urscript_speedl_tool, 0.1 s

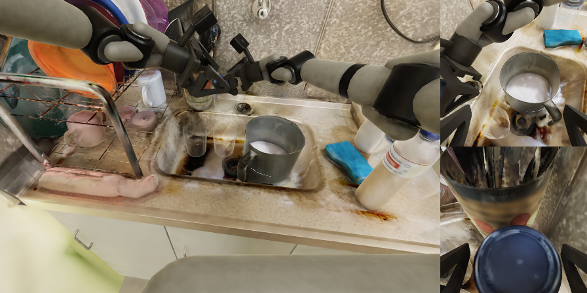R 19 347 641, -80 44 40, 45 -1 89, 89. L 1 244 460, 82 51 25, 26 5 -96, 89. Base. Camera 462, 1 72 70, 100 -1 0

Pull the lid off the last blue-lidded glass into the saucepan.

speedl(in_tool([-0.004, -0.003, 0.002, 0.00, 0.00, 0.00]), a=5) # right
rq_move(1) # right
speedl(in_tool([0.000, 0.000, 0.000, 0.00, 0.00, 0.00]), a=5) # left
rq_move(0) # left
set_base([0.000, 0.000, 0.00])
